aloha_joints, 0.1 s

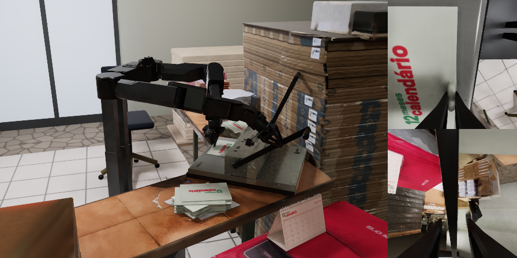R joints -90 13 113 -25 69 11 -30, 793 -237 236, 77 -2 -63, 0 100 -3, 34. L joints 86 -19 -112 86 78 -21 -65, 431 43 74, 0 1 -100, -100 2 0, 8. Camera 942 -1669 807, -32 88 -34, 94 34 0
[1.503, -0.324, -1.953, 1.497, 1.364, -0.364, -1.141, 0.08, -1.576, 0.224, 1.972, -0.444, 1.202, 0.193, -0.527, 0.34]

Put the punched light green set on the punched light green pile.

[1.569, -0.338, -1.922, 1.512, 1.439, -0.390, -1.193, 0.00, -1.679, 0.377, 1.978, -0.815, 1.204, 0.366, -0.489, 0.35]
